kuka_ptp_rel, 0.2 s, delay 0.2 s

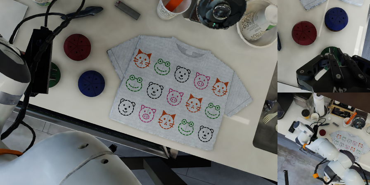R joints 42 51 5 -75 -19 105 -32, 494 423 228, -6 -42 -91, -100 9 2, 17. Camera 439 300 1010, 1 -15 -99, 1 -99 15

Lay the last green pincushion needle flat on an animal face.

PTP_REL {A1 0.09, A2 0.50, A3 -0.06, A4 0.80, A5 0.05, A6 -0.74, A7 -0.17}
GRIP(16.6)
